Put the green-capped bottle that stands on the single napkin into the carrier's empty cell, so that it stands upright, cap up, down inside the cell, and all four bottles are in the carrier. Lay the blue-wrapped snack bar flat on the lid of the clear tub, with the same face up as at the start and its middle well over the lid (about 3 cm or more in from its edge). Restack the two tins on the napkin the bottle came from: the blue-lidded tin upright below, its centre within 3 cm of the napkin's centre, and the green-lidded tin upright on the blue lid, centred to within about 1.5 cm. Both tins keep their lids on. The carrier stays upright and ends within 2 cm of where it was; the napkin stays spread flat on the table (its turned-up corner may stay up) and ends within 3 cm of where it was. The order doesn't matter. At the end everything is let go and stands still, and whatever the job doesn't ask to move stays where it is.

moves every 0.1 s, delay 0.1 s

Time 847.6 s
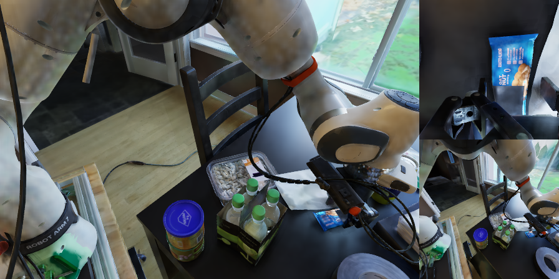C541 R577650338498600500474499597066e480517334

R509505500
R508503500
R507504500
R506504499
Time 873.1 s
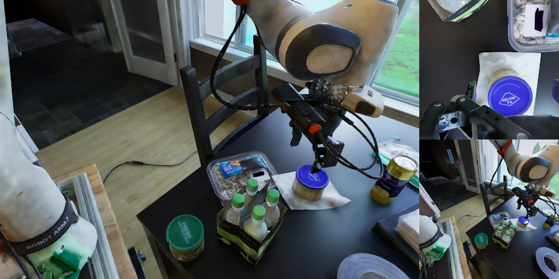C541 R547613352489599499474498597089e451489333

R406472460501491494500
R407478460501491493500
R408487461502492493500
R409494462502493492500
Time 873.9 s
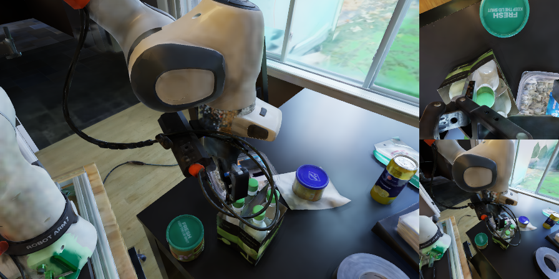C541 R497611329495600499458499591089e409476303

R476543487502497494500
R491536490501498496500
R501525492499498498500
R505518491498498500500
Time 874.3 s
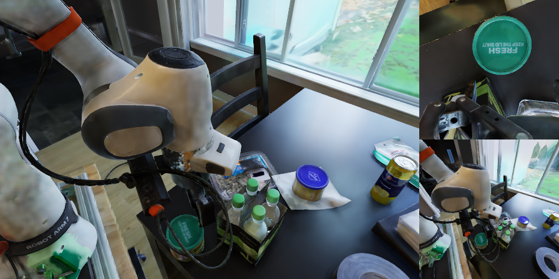C541 R486624326500600502456498590089e407476302

R507511492
R509505494
R510501496
R511499497
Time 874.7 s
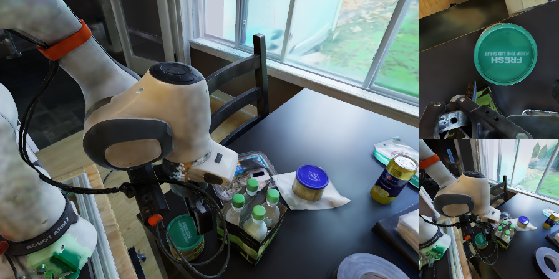C541 R484628325498600501455498590089e412476304

R512498497
R512498497
R510498497
R508499498
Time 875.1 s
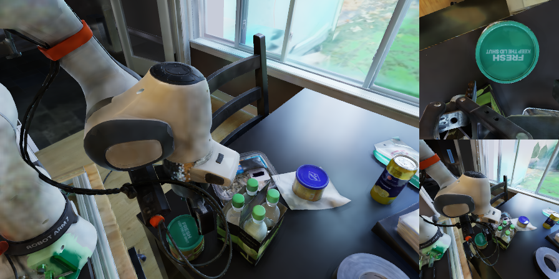C541 R486628324499600501455498589089e412476304

R505500499
R502501500
hold
hold
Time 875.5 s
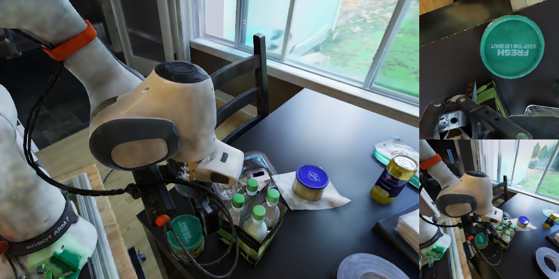C541 R487628324499600500454499589089e414476304

hold
R501506501500501499500
R502513502500501498500
R498526501
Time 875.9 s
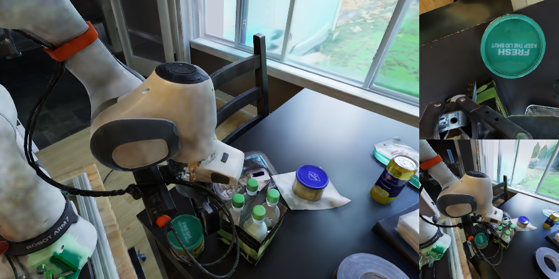C541 R488628324500600500454500589089e415476305

R493536500
R487540498498502504500
R483540495496501508500
R483533492495500510500
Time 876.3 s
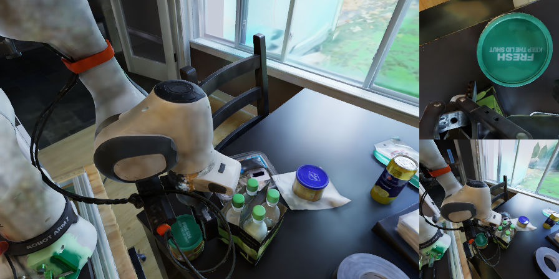C541 R487636325500600500455500589089e426477311

R485526490494500511500
R486519490495500510500
R483514491496500510500
R485508495498500508500
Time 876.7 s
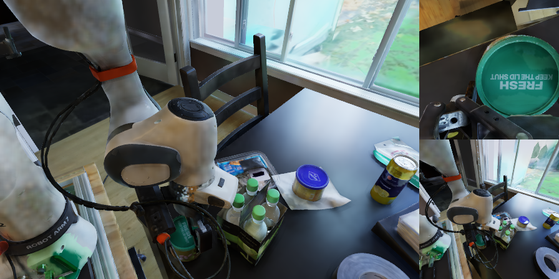C541 R482644321491599494455502589089e435479319

R489504499500500506500
R493501502501500504500
R494500503501500503500
R495499503501500503500
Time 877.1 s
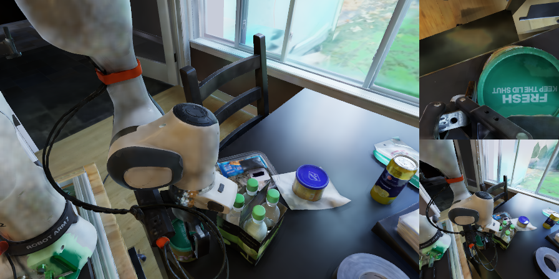C541 R480646320488599492455502589089e438480321

R495499503501500503500
R496499503
R498499503
R498499501
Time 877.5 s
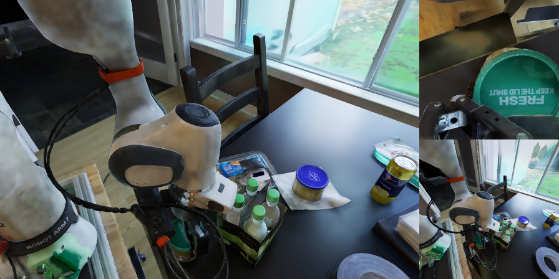C541 R479646321486599492455500589089e438480321

hold
hold
hold
R500499500501501500460
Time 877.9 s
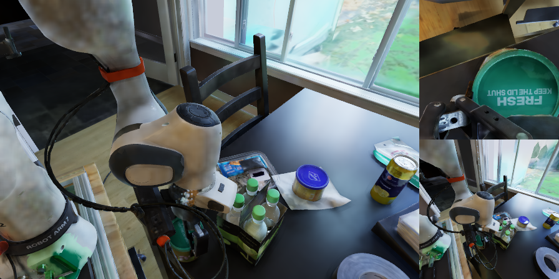C541 R479646321485599493455500589089e438480321

R500499500500501500460
R500499501500500500460
R500499501500500500460
R500499501500500500460
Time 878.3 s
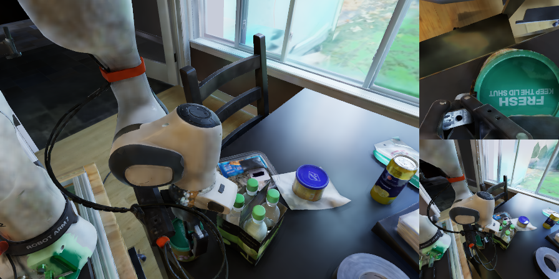C541 R479646321485599493455500589082e438480321

R500499501500500500460
hold
hold
hold
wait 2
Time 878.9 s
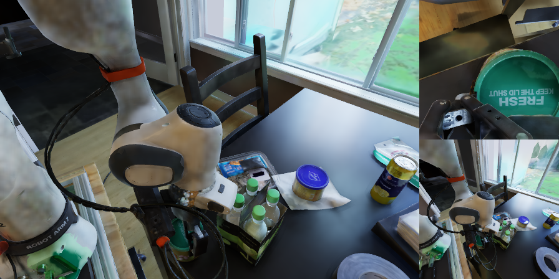C541 R479646321485599493455499589082e437480321

hold
R498492500
R496485500500500501490
R497470499
R498458500
R500441502
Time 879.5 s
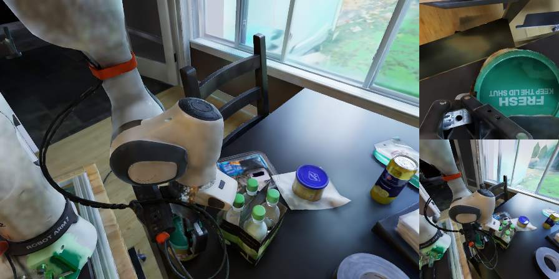C541 R478642320483598491454500589082e432478316

R501429503502502498490
R508417506503502497490
R515410509503502497490
R530412516502501497490
